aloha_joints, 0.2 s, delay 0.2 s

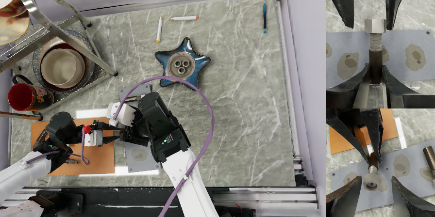R joints 29 101 64 -14 -49 -29, 295 -4 120, -1 87 -49, 98 -10 -18, 52. L joints -23 100 36 30 58 27, 277 43 67, 7 -96 -28, -100 -9 4, 21. Camera 304 -194 707, 10 15 -98, 3 -99 -14
[-0.408, 1.750, 0.628, 0.521, 1.016, 0.474, 0.23, 0.506, 1.764, 1.124, -0.244, -0.857, -0.509, 0.59]

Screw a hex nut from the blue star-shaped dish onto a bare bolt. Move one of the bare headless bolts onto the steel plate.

[-0.408, 1.750, 0.628, 0.521, 1.016, 0.474, 0.00, 0.590, 1.808, 1.281, -0.618, -0.679, -0.973, 0.52]
